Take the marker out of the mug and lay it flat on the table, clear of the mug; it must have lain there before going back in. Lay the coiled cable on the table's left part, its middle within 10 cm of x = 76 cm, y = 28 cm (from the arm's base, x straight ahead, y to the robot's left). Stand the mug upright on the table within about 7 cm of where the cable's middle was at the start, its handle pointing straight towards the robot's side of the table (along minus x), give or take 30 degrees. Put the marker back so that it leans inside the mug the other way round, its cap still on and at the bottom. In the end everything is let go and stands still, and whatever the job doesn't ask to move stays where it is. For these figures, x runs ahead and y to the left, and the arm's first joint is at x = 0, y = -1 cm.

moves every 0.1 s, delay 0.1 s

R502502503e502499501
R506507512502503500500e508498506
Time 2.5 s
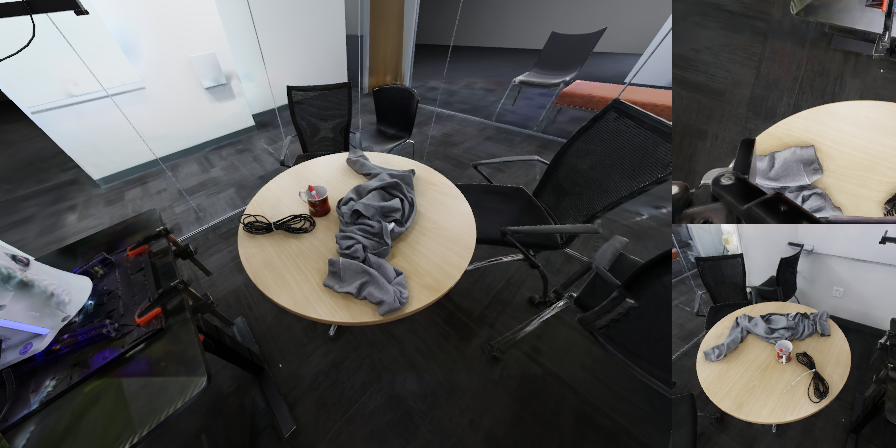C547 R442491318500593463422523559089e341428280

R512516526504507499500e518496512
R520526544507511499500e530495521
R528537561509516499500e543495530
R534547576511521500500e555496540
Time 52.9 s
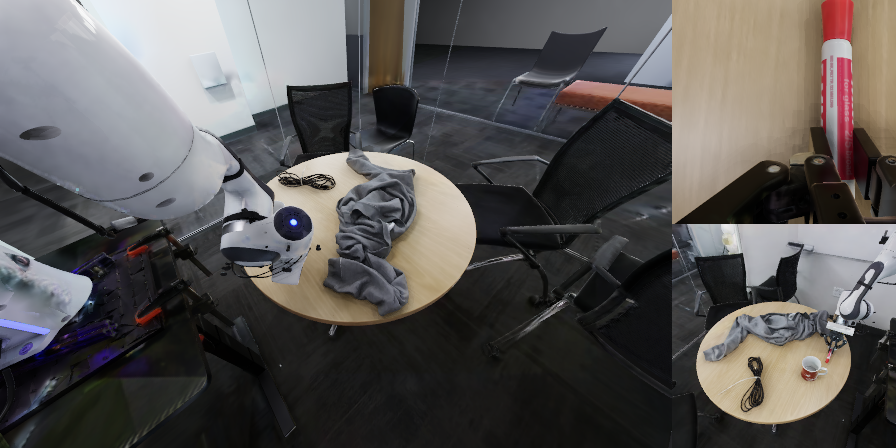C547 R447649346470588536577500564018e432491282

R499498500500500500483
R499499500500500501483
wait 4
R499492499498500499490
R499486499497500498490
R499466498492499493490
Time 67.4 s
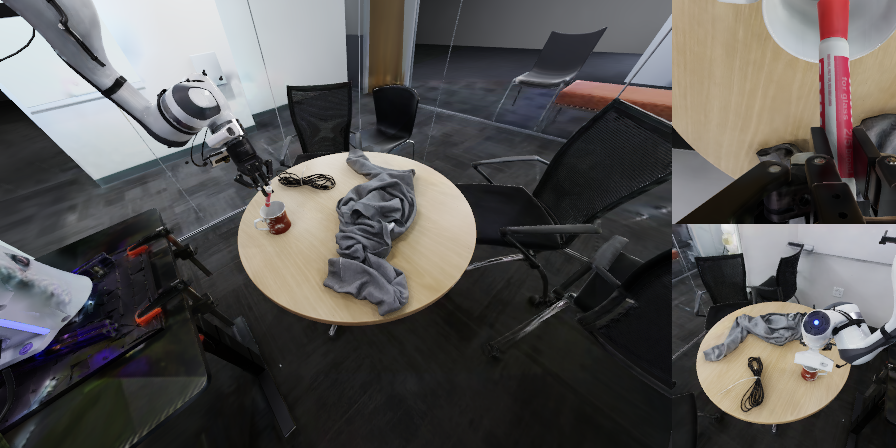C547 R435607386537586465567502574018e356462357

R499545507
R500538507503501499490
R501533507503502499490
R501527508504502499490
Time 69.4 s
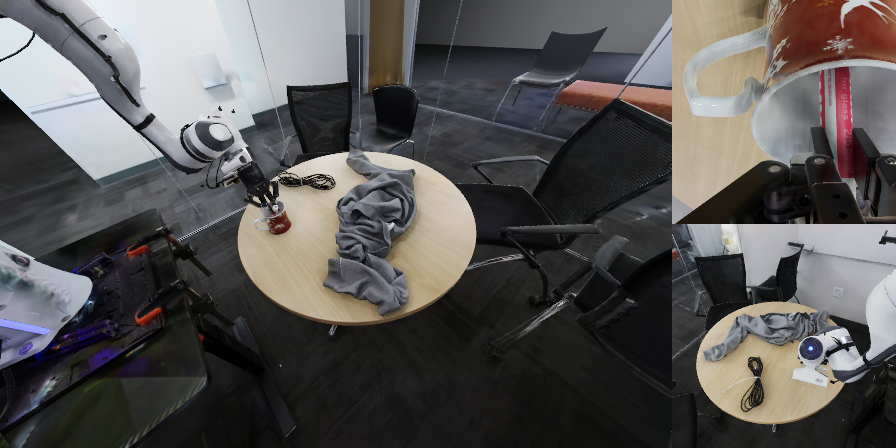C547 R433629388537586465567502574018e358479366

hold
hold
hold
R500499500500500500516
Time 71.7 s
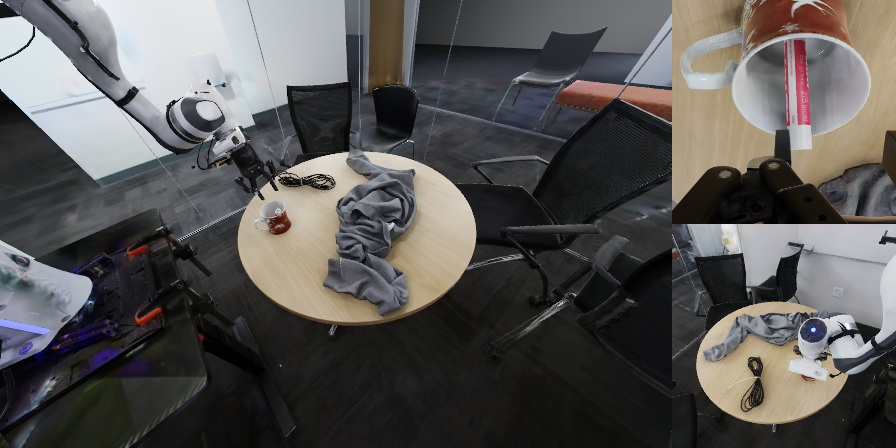C547 R431611395530592476568497573064e360463357

R488461491509499515525
R488476492506498510515
R487488494503498507506
R487497495501498504500
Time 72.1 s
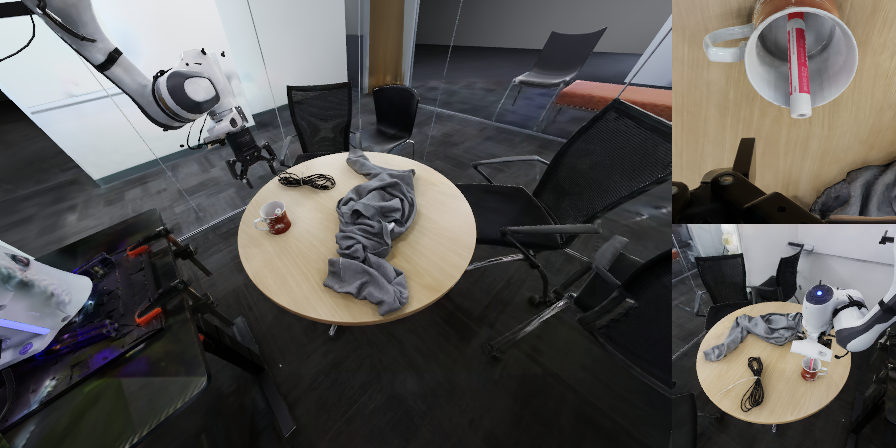C547 R431602394520596482569498572089e366453349

R489500497500498503500
R492501497500498502500
R495500497
R496499497
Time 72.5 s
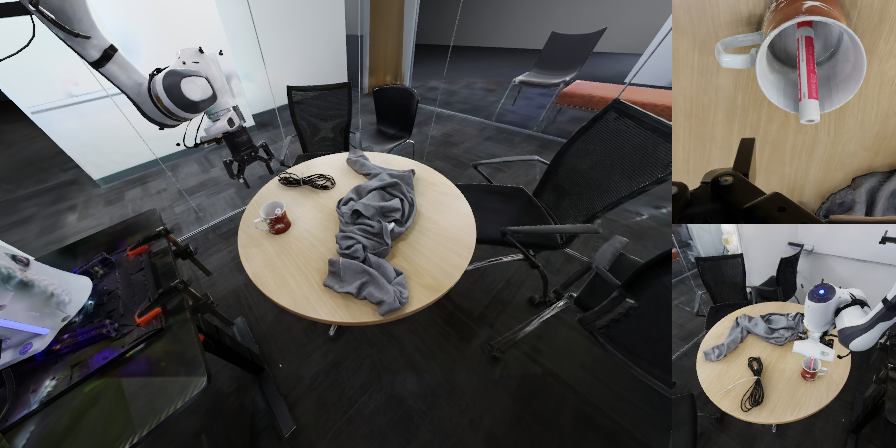C547 R429602394519597483569500573089e366451347

R498498498
R499498499
R500498500
hold
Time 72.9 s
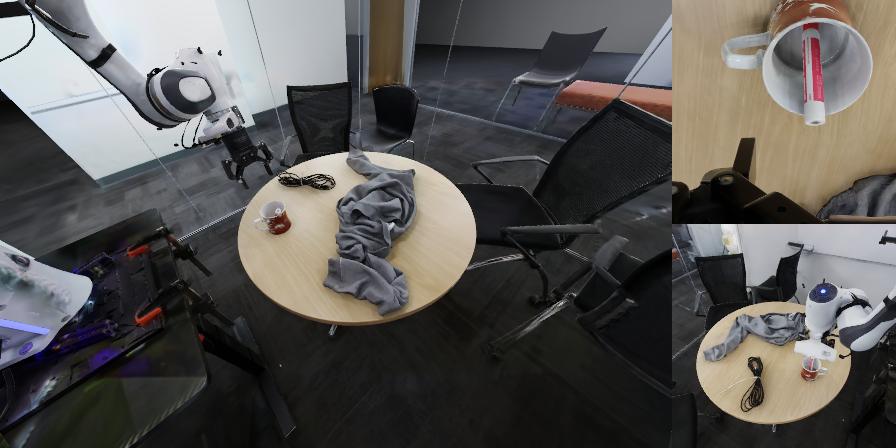C547 R428601393518597483568500573089e366451347

hold
hold
hold
hold
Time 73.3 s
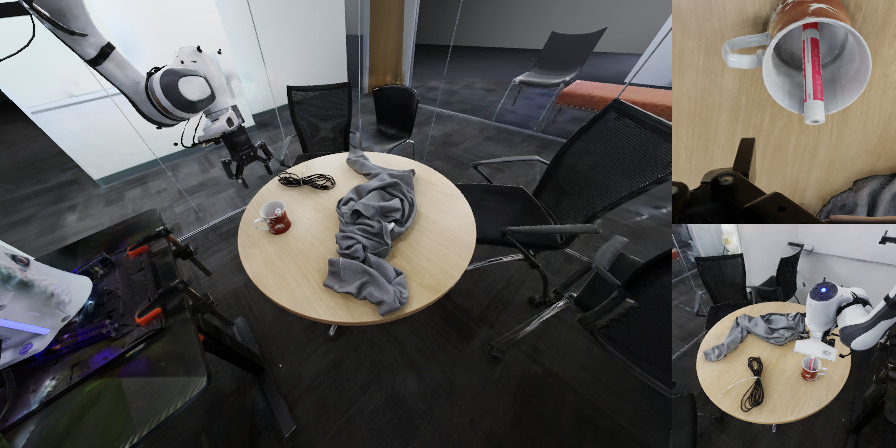C547 R428601393518597484568500573089e366450346

hold
hold
hold
hold
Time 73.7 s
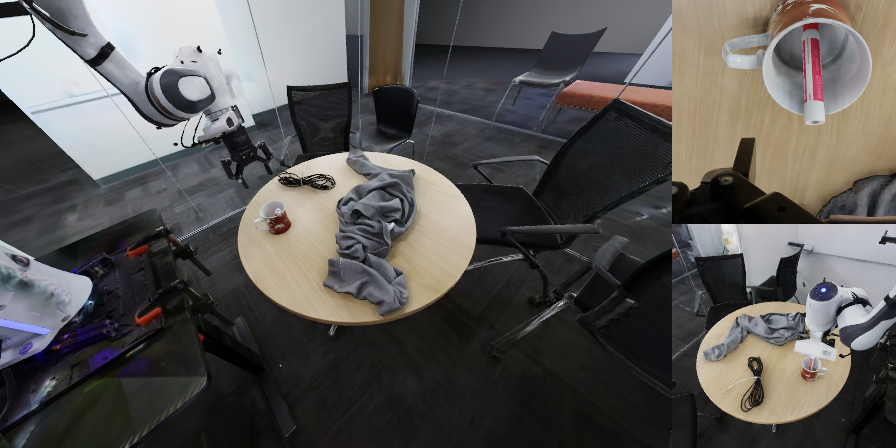C547 R428601393518597484568500573089e366450346

hold
hold
hold
hold
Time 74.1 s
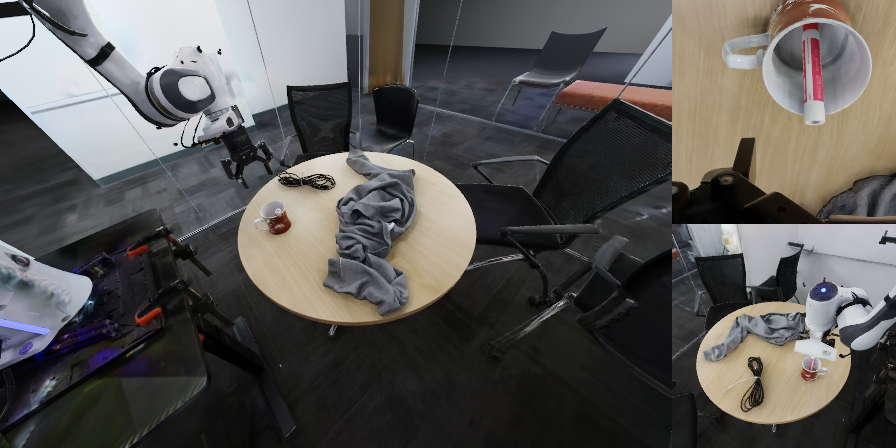C547 R428601393518597484568500573089e366450346

hold
hold
hold
hold
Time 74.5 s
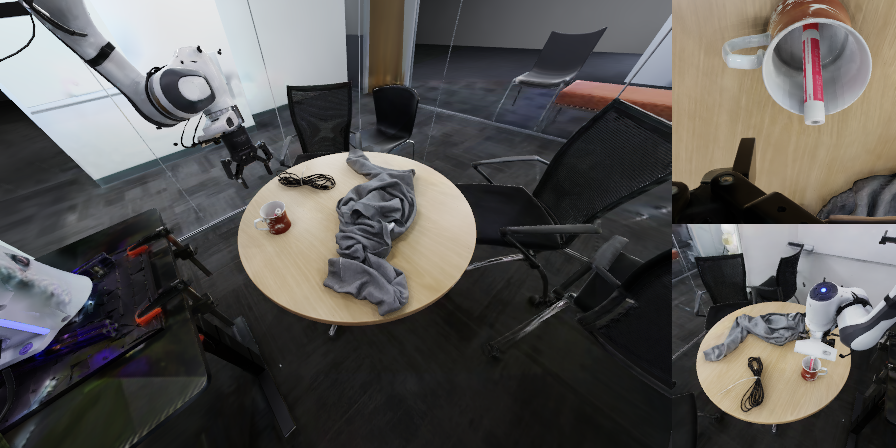C547 R428601393518597484568500573089e366450346

done
